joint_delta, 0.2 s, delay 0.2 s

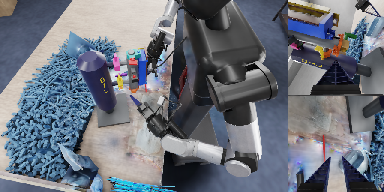R joints -11 -79 48 -141 -25 48 -107, 257 -194 72, 37 35 -86, 92 -1 39, 35. L joints 14 32 -23 -110 -30 -34 119, 317 43 211, 58 -80 15, -11 -25 -96, 0. Camera 278 469 887, -3 -53 -85, -100 5 0

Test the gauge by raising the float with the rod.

R424539538471404729521499
